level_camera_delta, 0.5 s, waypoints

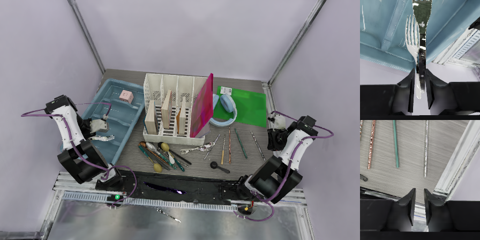R 452 833 355, -10 91 40, 97 1 23, 17. L -443 796 369, 3 100 -1, 28 -2 -96, 18. Camera 978, 1 86 51, 100 -2 0

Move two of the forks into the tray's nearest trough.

R500500500500501500501 L511582505481511476482
